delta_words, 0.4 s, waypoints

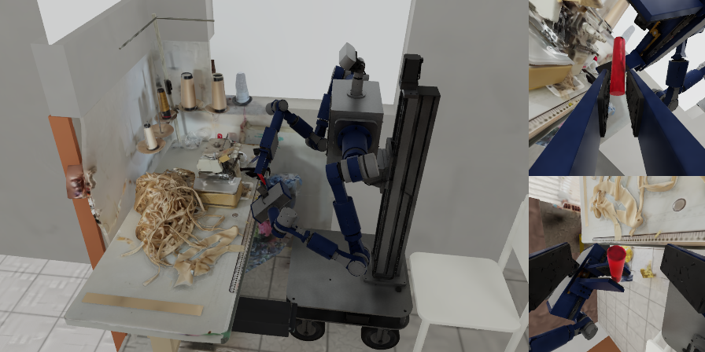R -20 1034 1526, -31 63 -71, 8 76 64, 85. L 3 1054 1492, -15 3 99, 73 -66 14, 14. Camera 1232, 0 56 83, 100 0 0

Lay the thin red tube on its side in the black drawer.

R right 0 open 1 L left 9 down 4 near 10 tipnear 2 ccw 1 tipleft 2 close 14
